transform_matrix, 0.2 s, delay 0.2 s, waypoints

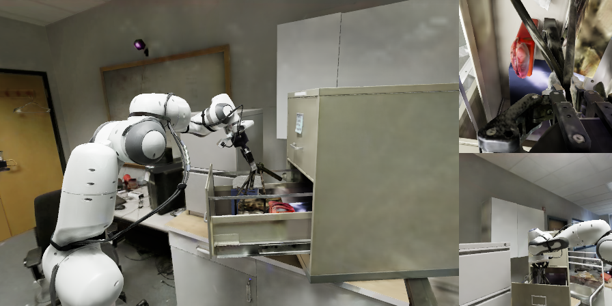R 687 -107 448, 16 -39 -91, 78 62 -12, 17. Camera -180 -550 739, 82 53 -22, 54 -84 -4
matrix: -0.608 0.777 0.160 0.687 0.686 0.617 -0.386 -0.107 -0.399 -0.125 -0.908 0.448; gripper: 0.017

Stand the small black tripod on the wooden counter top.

matrix: -0.634 0.758 0.151 0.678 0.678 0.640 -0.362 -0.097 -0.371 -0.127 -0.920 0.490; gripper: 0.000
